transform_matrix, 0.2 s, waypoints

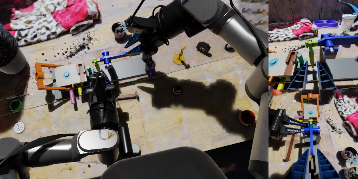R 505 -65 161, 2 72 -69, 100 -1 2, 20. L 464 54 93, 96 -1 -29, -1 -100 -2, 22. Camera 144 -7 841, 30 -6 -95, -21 -98 0
right matrix: -0.011 1.000 0.022 0.505 0.693 -0.008 0.721 -0.065 0.721 0.023 -0.693 0.161; gripper: 0.020
left matrix: 0.287 -0.013 0.958 0.464 -0.020 -1.000 -0.008 0.054 0.958 -0.017 -0.288 0.093; gripper: 0.022

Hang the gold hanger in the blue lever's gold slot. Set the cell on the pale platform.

right matrix: 0.064 0.986 0.152 0.495 0.635 -0.158 0.757 -0.118 0.770 0.047 -0.636 0.164; gripper: 0.021
left matrix: 0.407 -0.108 0.907 0.427 -0.117 -0.991 -0.065 0.055 0.906 -0.080 -0.416 0.094
